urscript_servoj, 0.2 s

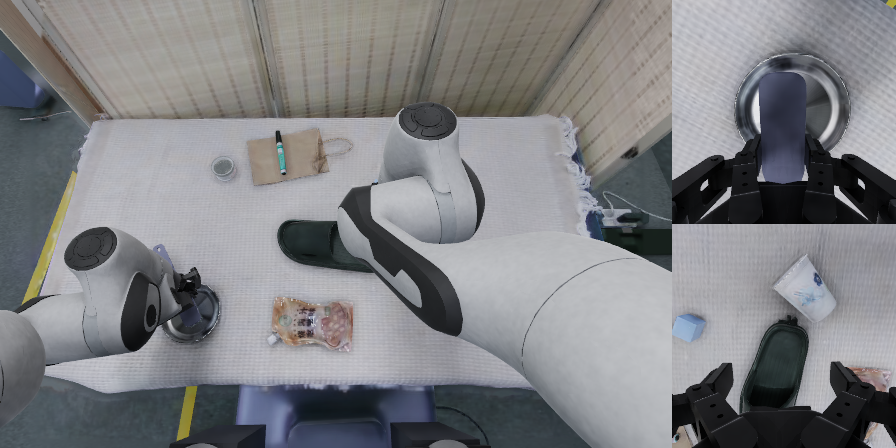R joints 7 -2 6 -138 0 136 55, 474 -143 189, 0 0 -100, -100 -4 0, 85. L joints -9 -2 18 -163 2 161 111, 358 306 71, -1 0 -100, -51 86 0, 35. Camera 189 -28 880, 38 0 -92, -2 -100 0
servoj([0.1190, -0.0367, 0.1105, -2.4052, 0.0061, 2.3692, 0.9655]) # right
rq_move(0) # right
servoj([-0.1512, -0.0331, 0.3203, -2.8407, 0.0434, 2.8016, 1.9411]) # left
rq_move(149) # left

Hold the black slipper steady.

servoj([-0.1395, -0.0276, 0.3312, -2.8503, 0.0339, 2.8238, 1.9800]) # left
rq_move(255) # left
